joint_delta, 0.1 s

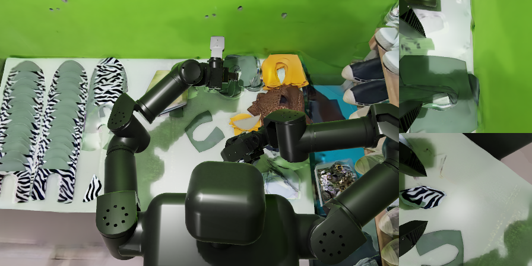R joints -107 -51 114 -146 -42 48 38, 260 -67 89, -9 31 -95, 87 48 8, 72. L joints -70 11 -67 -63 119 44 65, 594 -22 51, 41 -13 -90, -10 -99 10, 94. Camera -24 45 1207, 32 1 -95, 1 -100 0

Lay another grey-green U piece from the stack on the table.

R500500500500500500500501 L502501499500498498493491
